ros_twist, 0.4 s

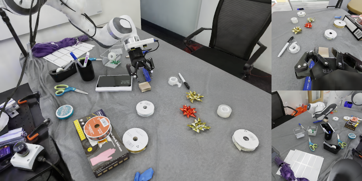R 681 -161 57, -18 -76 -63, -97 23 0, 70. Camera 270 -721 611, 39 63 -67, 82 -57 -6

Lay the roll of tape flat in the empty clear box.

twist: {linear: {x: 0.000, y: 0.000, z: 0.000}, angular: {x: 0.00, y: 0.00, z: 0.00}}
gripper: {position: 0.070}
